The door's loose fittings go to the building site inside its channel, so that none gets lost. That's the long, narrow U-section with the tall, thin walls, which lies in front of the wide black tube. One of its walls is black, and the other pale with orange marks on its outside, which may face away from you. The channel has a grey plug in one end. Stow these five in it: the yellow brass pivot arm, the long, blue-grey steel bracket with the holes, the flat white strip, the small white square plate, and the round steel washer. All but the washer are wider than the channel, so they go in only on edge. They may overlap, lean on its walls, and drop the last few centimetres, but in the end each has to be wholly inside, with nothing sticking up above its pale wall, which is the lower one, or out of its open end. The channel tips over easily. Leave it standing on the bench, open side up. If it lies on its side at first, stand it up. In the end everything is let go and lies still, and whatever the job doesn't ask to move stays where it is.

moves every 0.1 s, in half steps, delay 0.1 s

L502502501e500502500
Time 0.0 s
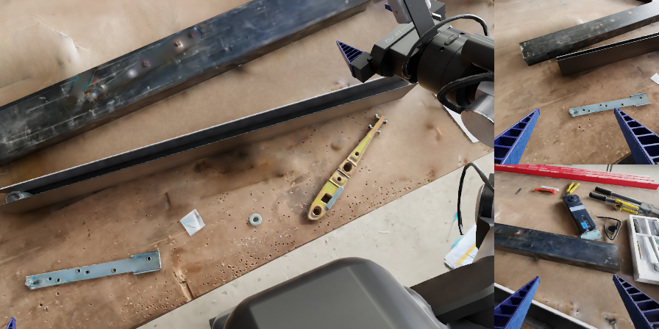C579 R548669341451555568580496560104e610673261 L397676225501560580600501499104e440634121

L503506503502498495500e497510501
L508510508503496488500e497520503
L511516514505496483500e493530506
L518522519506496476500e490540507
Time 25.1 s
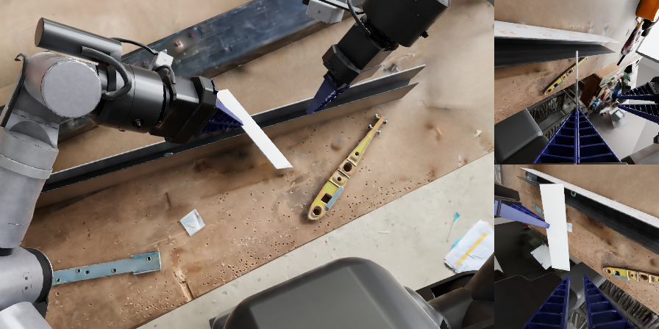C579 R525668302443571458557571541021e599607284 L498675300574567504556435551002e422637240

L500514504478478510498e501478503
L496518505476472514498e499474502
L496518505474470515498e502472501
L491520505474468515498e504470502
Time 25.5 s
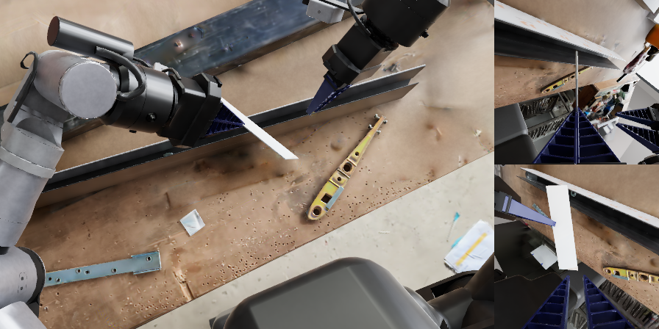C579 R525668302443571458557571541021e599607284 L499678300568574505548451572002e423632240

L488522508474464515498e502470501
L483522508474462515498e501468498
L482522507475460513498e503468499
L477522507475458513498e502468496
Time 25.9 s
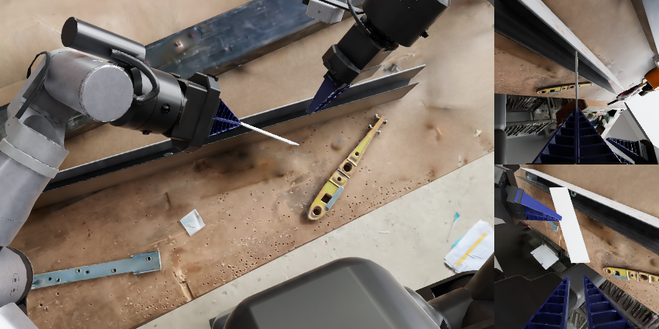C579 R525668302443571458557571541021e599607284 L496683302558581507528472592002e423626240

L474522508476458514498e503470497
L474518510479458513498e502470496
L472516509481460509498e502472496
L471514507483464508498e501474494
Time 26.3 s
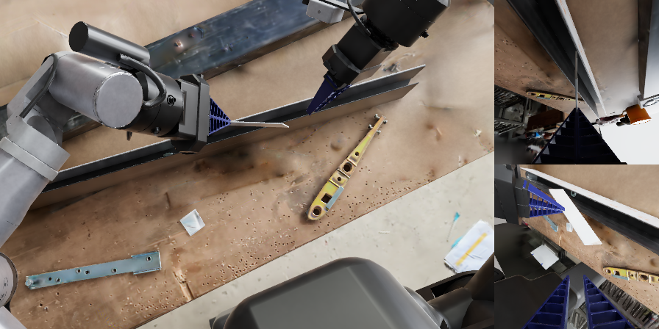C579 R525668302443571458557571541021e599607284 L491687304549586509498490600002e424620240

L471512507486466507498e501478494
L475508506489470506498e500480496
L478508505491476505498e502484496
L484504506494482504498e502488496
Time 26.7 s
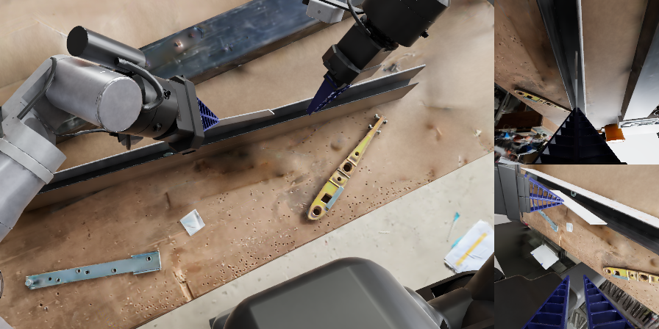C579 R525668302443571458557571541021e599607284 L486690305543589511476499597002e424616239

L488502503497490503498e499494497
L495500502e499496497
L495500502
hold
